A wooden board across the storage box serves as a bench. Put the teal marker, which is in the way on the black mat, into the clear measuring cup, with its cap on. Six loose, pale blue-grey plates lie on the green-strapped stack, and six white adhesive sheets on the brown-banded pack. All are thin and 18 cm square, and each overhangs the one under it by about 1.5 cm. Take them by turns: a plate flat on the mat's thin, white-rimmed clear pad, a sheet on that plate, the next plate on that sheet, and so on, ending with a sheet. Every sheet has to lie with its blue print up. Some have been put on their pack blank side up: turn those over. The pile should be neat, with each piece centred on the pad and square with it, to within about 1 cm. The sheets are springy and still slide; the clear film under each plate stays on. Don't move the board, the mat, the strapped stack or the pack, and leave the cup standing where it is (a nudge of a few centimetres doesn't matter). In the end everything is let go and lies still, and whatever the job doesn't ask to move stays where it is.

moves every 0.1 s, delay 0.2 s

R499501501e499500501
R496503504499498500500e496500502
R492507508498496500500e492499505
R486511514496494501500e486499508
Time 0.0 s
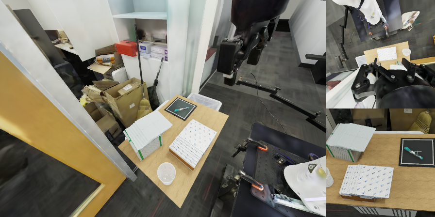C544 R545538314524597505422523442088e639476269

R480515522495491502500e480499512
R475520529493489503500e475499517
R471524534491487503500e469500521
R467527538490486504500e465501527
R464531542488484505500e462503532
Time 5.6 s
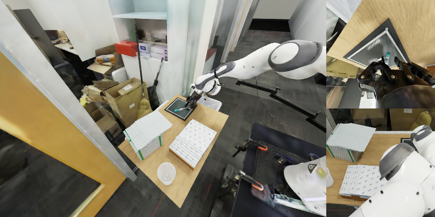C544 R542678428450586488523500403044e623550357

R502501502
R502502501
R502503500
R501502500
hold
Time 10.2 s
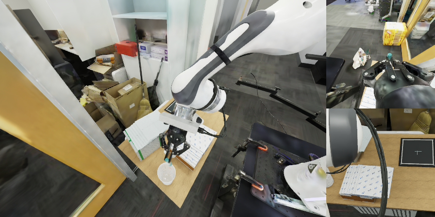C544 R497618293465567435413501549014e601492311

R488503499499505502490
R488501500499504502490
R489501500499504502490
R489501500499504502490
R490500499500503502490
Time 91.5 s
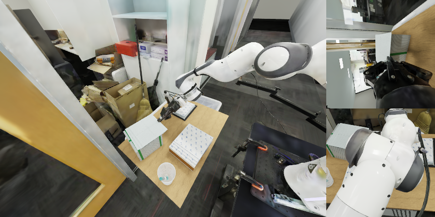C544 R484649371426535442528594521006e599545348

R510447505499500500495
R519429510499501500495
R541431523500511497495
R561440535500520494496
R572460539500532492496
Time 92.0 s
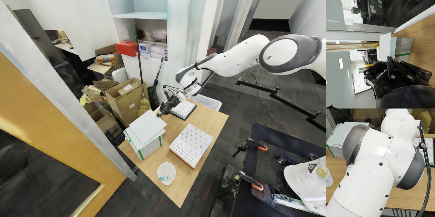C544 R483637375426536444529593522004e601539347

R576478537500538491496
R574493530501542491496
R570501524502542492496
R566507521502542493496
R564511522501541495496
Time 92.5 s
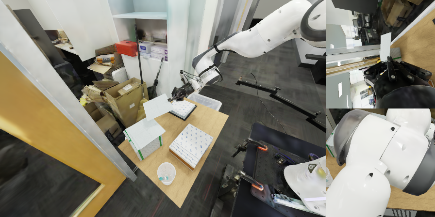C544 R505625397412543480542590507004e614517344

R563516524501541497496
R562520527502542499496
R562530530502541501496
R563539533503540501496
R556551531503529501496
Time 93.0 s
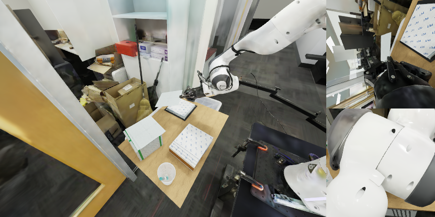C544 R528632413418545536540589481004e622511342

R547559527503519501496e519541528
R531556517502510501496e517542528
R518548512501506501496
R507531508501504501496
R500516504
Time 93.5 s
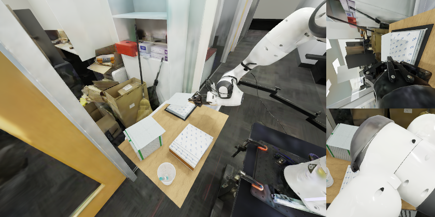C544 R544648422429543555534590473004e625518347

R497505502
R498500500
R498499499
R498500497
R499500497
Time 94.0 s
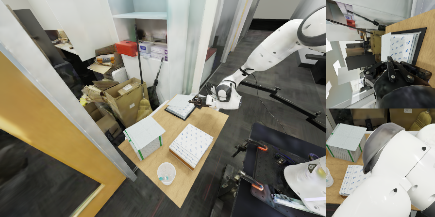C544 R546654424430543557533590473004e626524350

R500501497
R502501498
R503501498
R503500499
R502500499
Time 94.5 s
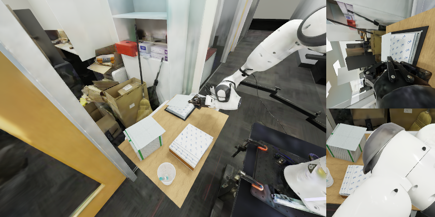C544 R545654424430542557533591473004e626524350

hold
hold
hold
hold
hold
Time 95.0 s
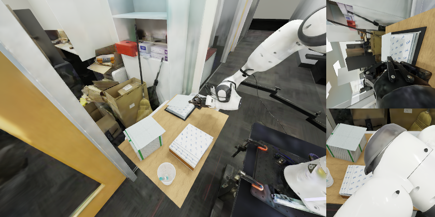C544 R545654424430543558533591473004e627524351

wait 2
R502505499
R503510498500501500496
R504515497
R505519497501502499496
R506522499
R505522500
R504517501
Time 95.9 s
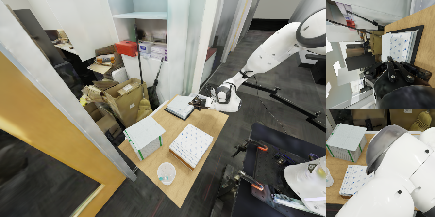C544 R545657422431542558532591473004e627526351

R502511503e501510504
R501506505
R501504507
R500503507
R499503506
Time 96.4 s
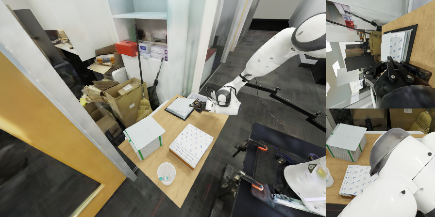C544 R547661420431543559533590473004e627529353

R499503505
R499504503
R499503501
R500502500
hold
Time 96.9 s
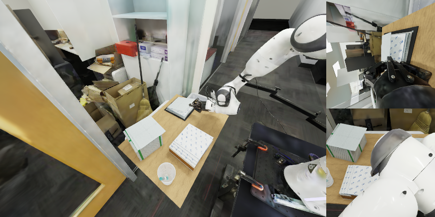C544 R547662422431542559532591473004e627530353

hold
hold
hold
R500499500499500500536
R499499500499500500536
R500505500499500500534
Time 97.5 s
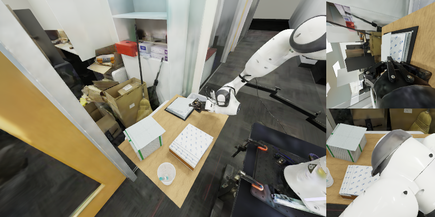C544 R547662422431542559532591473005e627530353

R501510499499500500523
R508513493500500500514
R516514487
R520501481500499500500
R521486475500497500500e520479494
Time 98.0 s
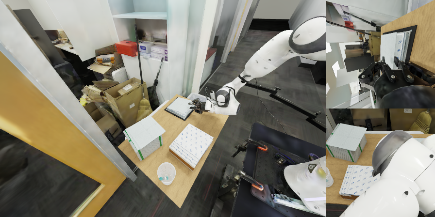C544 R547664422432543559533590472040e628531353

R513479462500487499500e520471490
R506475449499476498500
R502479445498468496500
R501483446496463495500
R500487449495461496500
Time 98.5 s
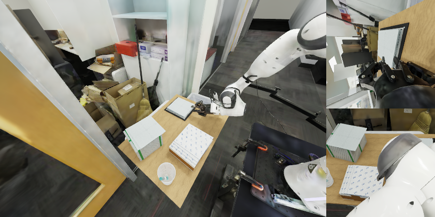C544 R551664412426546549539589477040e633529353

R500490450495461497500
R500493450495461498500
R502496449494460499500
R502496449494460501500
R503497450493460502500
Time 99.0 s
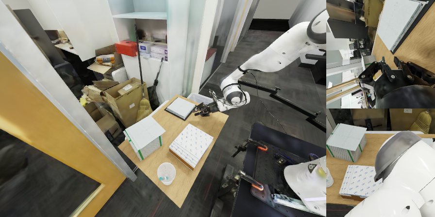C544 R550661396414550508550587499040e635524351

R502498450492459504500e485512504
R502500450492459504500e483519507
R503503448491459506500
R506507446491459507500
R509510443490465506500
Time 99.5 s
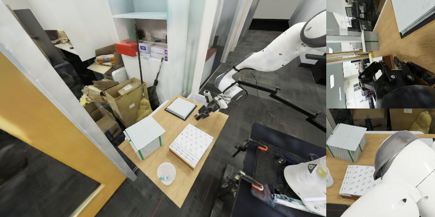C544 R550659381418545464540589521040e633526352

R512513441491471504500
R513512448492481501500
R514509455494487500500
R514504468495491499500
R515500476496493498500
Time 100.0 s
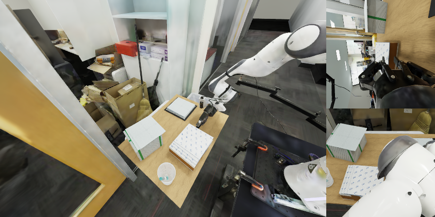C544 R549662365432536437524593527040e629535355

R515498481496493498500
R515497482496494498500
R514497482496494498500
R514497482496494498500
R512497485497495497500
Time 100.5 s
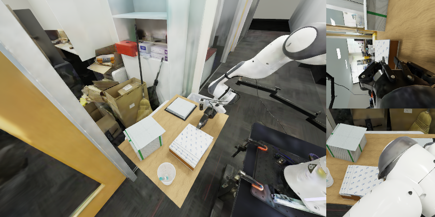C544 R550663362433535435523594527040e629536355

R507497490498496498500
R503496495499498498500
R501496498
R501496500
R501498501
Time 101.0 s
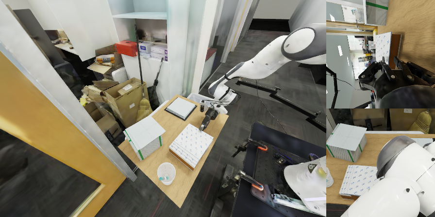C544 R553663358436534431522594525040e628536355

hold
hold
hold
hold
hold
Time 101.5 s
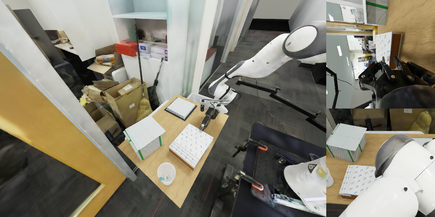C544 R553662358437534430524594525040e627534354

hold
R499502500500500500460
R498503500500500500460
R498503500500500500464
R498503500500500500475
R498503500500500500485
R498503500500500500495
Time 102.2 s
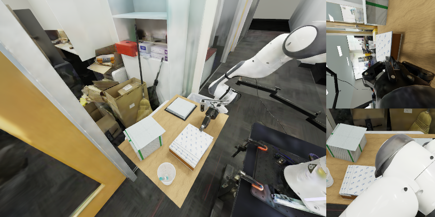C544 R553662358437534430524594525010e627534354

R498490500500500500495
R498477500500500500495
R496450503
R495426507501501500496
R493418521502512497500
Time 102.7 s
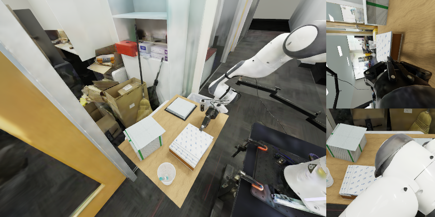C544 R553660358437534430524594525003e628532353

R492419534504522494500
R494438541505532492500
R497459544505538490498
R498478542504541490498
R498490541503543491498
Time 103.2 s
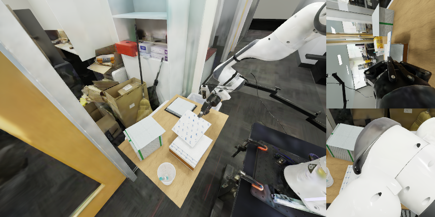C544 R548637370427540444533592522002e629514345

R498497542502543493498
R498500543502543494498
R499502545503542496498
R500504546504541498498
R501506547504541500498
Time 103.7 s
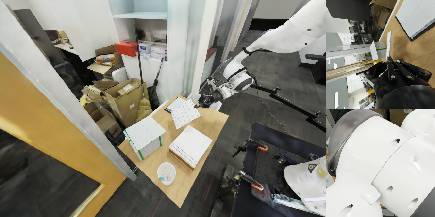C544 R545634390413549495549587499002e630504338

R502508548504541501498
R501514553503540502498
R499521558503540503498
R495529562502530502498
R493536564502521501498
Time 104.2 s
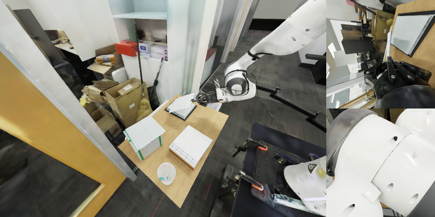C544 R544635406419545539540589480002e628505338

R494539553502512500498
R497540541501507499498
R499531525501505498498
R500521515500503498498
R500512510501503498498e501512507
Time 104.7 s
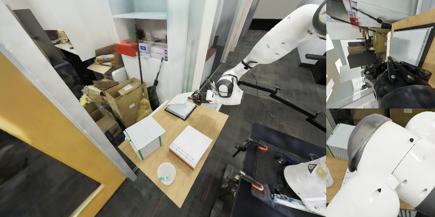C544 R542645423428541556532591473002e625516346

R501506508501502498498
R501504506501502498498
R502504505500502498498
R501504503
R501504502
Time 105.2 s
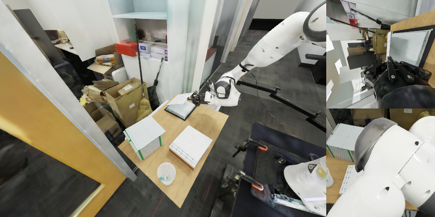C544 R542647425429541557532591474002e624520348

R500503501
hold
hold
hold
R502499500
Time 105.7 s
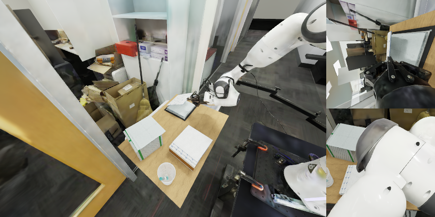C544 R541648426430543557533590473002e624521349

hold
hold
hold
hold
hold
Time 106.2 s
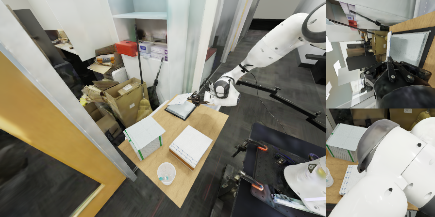C544 R542648426430543558533591473002e625521349

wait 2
R502510496
R503520494
R506529492
R508535493
R509532496
R509528499
R506517502502500502498
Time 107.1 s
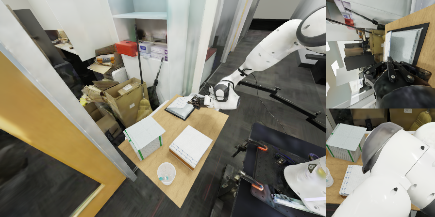C544 R543656422430545556534589471002e625525351

R503508505503500502498e504510504
R501501506503500502498
R499497507503500502498
R498496506502499502498
R497497505502499502498
